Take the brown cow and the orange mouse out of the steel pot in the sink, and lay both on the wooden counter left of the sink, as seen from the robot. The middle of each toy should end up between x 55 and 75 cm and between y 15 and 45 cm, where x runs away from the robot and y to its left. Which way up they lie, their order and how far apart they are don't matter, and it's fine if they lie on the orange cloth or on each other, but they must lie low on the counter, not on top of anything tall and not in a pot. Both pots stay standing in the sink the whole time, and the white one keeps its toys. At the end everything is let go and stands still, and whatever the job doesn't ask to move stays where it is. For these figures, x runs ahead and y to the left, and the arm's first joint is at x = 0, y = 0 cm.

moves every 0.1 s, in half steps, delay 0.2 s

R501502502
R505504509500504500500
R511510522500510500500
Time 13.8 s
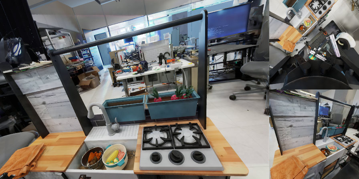C521 R412489282500600502562501421085

R518518534497518500500
R521524545497522500500
R526532554497526500500
R528540565499530498500
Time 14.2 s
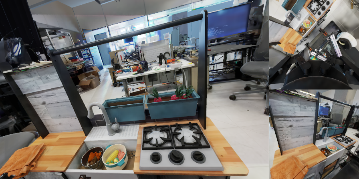C521 R414491286501600501556501417085

R533550574496536498500
R531558581496540498500
R532568585496542498500
R528578591497544497500
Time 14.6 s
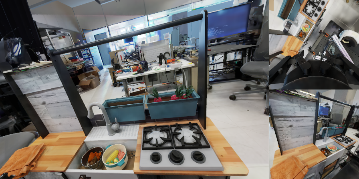C521 R419497296501600500542500409085

R528588594496546495500
R522600596496550495500
R518610594498550494500
R512620594498552494500
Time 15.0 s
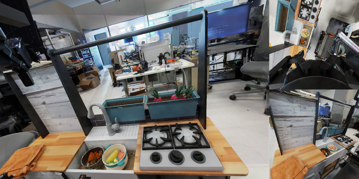C521 R425512315503600497511497401085

R509630589498552494500
R502638584498552494500
R497644575499552493500
R492646569499552493500
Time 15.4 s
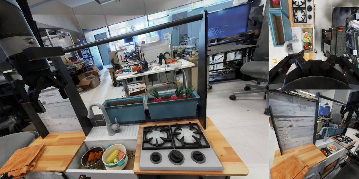C521 R427530330505600495483496402085

R486648561499550493500
R481648552499548493500
R478648542499546493500
R477644535502544493500
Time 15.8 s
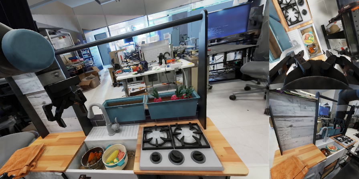C521 R427555343508599493452498412085

R475636526502540493500
R474628519502538493500
R475616510501534494500
R475606505501530494500
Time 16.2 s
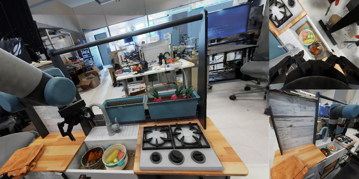C521 R422583351511599492427502431085

R477590501499524496500
R482574500499520496500
R487554497500514497500
R492534496500510497500
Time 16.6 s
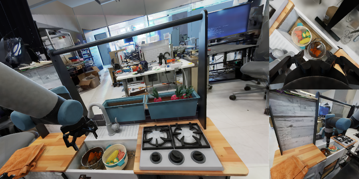C521 R418600352512599491416505446085

R493518495
R496508495
R496506495
R498506494
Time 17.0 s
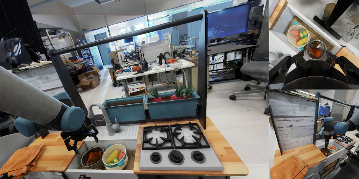C521 R417606353513599491413507451085

R498506494
R499504496
R499504496
R497502497
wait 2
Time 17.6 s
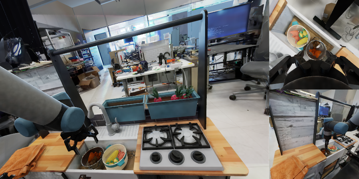C521 R417606352513599490413507451085

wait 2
R502512496498502501460
R504524492498506501460
R504532489498508501461
R505530491500508503475
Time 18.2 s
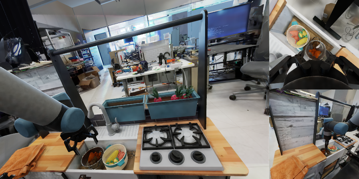C521 R417606352513599490413507451083

R503520495500506503489
R505520496
R503520497
R505524496500504500500
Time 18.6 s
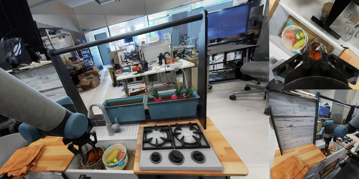C521 R417612350511599488411505455043

R504520499
R506518501
R506516501
R506512501500502500500
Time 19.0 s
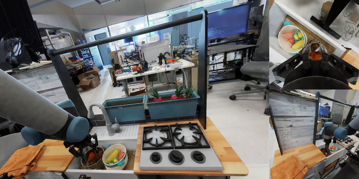C521 R418616349511599488410505456043

R506512501
R504510502
R504512502
R504510502
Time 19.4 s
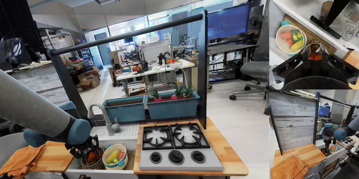C521 R418618349511599487410504457043

R504510502
R504508502
R504506502
R504506502
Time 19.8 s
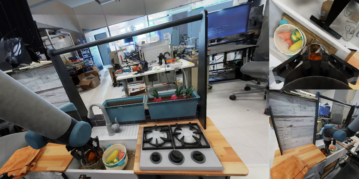C521 R418620349511599487410504457043

R505506503
R505506503
R505504503
R504504502
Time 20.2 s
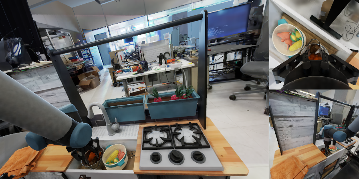C521 R418622348511599487410504457043

R504504502
R504504502
R506504501
R504506502
